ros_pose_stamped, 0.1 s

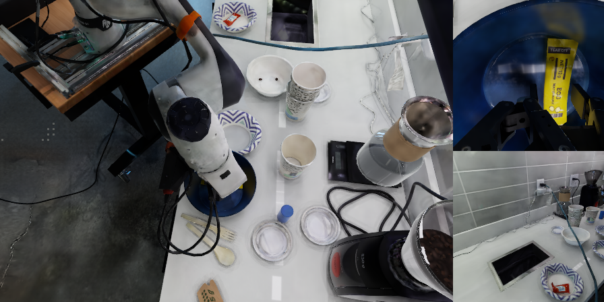R 736 -156 18, 6 15 -99, -56 82 9, 43. Camera 924 -353 723, -31 34 -89, 75 66 0
pose: {position: {x: 0.7360, y: -0.1558, z: 0.0178}, orientation: {x: -0.290, y: 0.954, z: 0.061, w: 0.050}}
gripper: {position: 0.0426}

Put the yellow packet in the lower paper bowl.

pose: {position: {x: 0.7332, y: -0.1544, z: 0.0188}, orientation: {x: -0.289, y: 0.954, z: 0.064, w: 0.051}}
gripper: {position: 0.0395}
